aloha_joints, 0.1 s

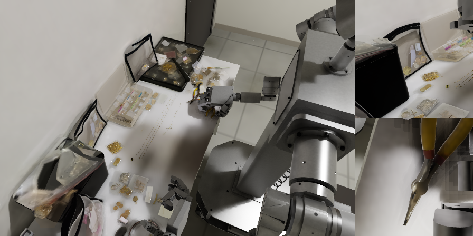R joints -137 111 -141 120 85 20 34, 330 -144 14, 6 -2 -100, -95 29 -7, 37, tips -58 -67 136, -70 -118 137, -40 -121 127, -6 -90 63. L joints -81 -46 -128 90 -114 -125 -10, 362 426 148, 94 -1 -35, 0 -100 2, 129, tips -62 47 147, -94 191 126, -74 219 119, -11 105 32. Camera 212 605 954, 23 -54 -81, -92 -39 0
[-1.416, -0.808, -2.239, 1.574, -1.981, -2.177, -0.179, 1.00, -0.062, 0.047, 0.147, -0.094, 0.191, 0.126, -0.074, 0.219, 0.119, -0.011, 0.105, 0.032, -2.388, 1.932, -2.457, 2.093, 1.489, 0.353, 0.590, 0.30, -0.058, -0.067, 0.136, -0.070, -0.118, 0.137, -0.040, -0.121, 0.127, -0.006, -0.090, 0.063]

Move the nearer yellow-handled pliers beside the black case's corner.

[-1.410, -0.813, -2.243, 1.584, -1.983, -2.175, -0.185, 1.00, -0.062, 0.047, 0.147, -0.095, 0.192, 0.126, -0.074, 0.219, 0.119, -0.011, 0.105, 0.032, -2.390, 1.935, -2.457, 2.093, 1.487, 0.352, 0.591, 0.28, -0.059, -0.067, 0.136, -0.071, -0.118, 0.137, -0.040, -0.121, 0.127, -0.006, -0.090, 0.064]
